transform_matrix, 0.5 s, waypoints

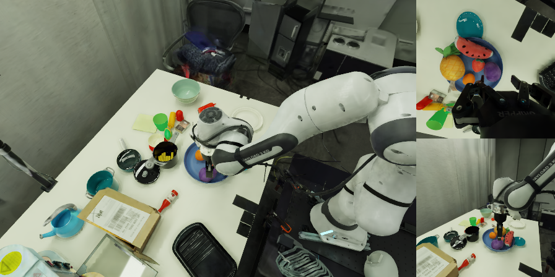R 526 52 121, -1 0 -100, -39 92 0, 77. Camera 349 433 955, 25 -51 -83, -90 -44 0
matrix: -0.922 -0.387 -0.010 0.526 -0.387 0.922 -0.002 0.052 0.010 0.002 -1.000 0.121; gripper: 0.077

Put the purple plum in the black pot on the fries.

matrix: -0.735 -0.678 0.001 0.542 -0.678 0.735 0.001 0.049 -0.001 0.000 -1.000 0.060
